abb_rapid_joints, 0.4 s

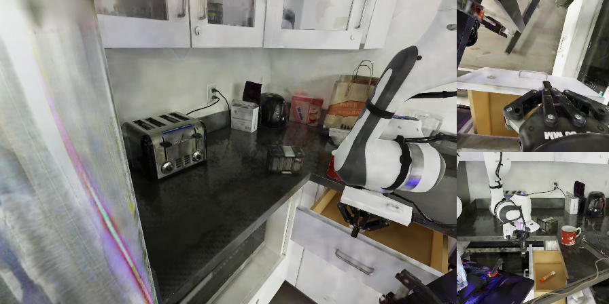R joints -17 21 -3 -153 17 175 20, 367 -156 -5, 0 1 -100, 84 53 1, 3. Camera 82 364 478, 82 -35 -45, -39 -92 1
MoveAbsJ [-16.8,21.1,-3.1,-152.9,16.5,174.6,19.9], vmax, fine, tool0;
g_MoveTo 2.6;

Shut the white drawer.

MoveAbsJ [-17.3,27.3,4.2,-155.5,26.0,185.6,30.5], vmax, fine, tool0;
g_MoveTo 0.0;
